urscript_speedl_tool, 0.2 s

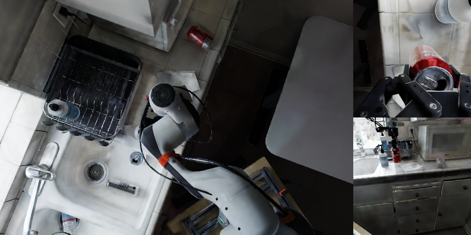R -29 1076 137, 0 100 0, -94 0 35, 65. Camera 1219, 1 99 11, 100 -1 0

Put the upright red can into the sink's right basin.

speedl(in_tool([0.002, 0.003, -0.146, 0.00, 0.00, 0.00]), a=5)
rq_move(64)
